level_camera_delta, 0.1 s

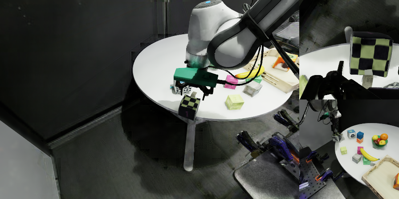R 147 453 448, 0 100 -2, -91 1 43, 88. Camera 564, -6 71 70, 100 8 0

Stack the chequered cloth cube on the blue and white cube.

R497510505502501500501
